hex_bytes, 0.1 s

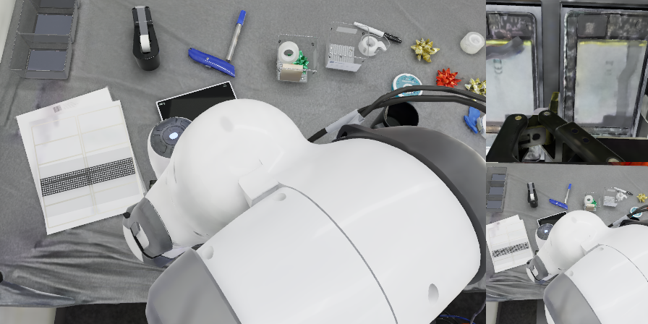R -62 872 234, 0 100 0, -100 0 -4, 83. Camera 899, 6 93 35, 100 -7 0

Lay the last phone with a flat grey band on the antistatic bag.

7FD79579E8008008000BC
